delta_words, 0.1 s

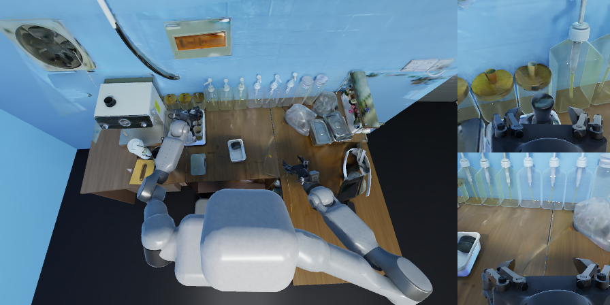R 339 1064 368, -20 58 79, 97 0 24, 89. L -214 1143 726, 16 56 81, 98 0 -20, 74. Camera 1276, 0 94 35, 100 0 0

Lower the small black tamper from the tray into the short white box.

L down 16 away 12 tipaway 0 open 1
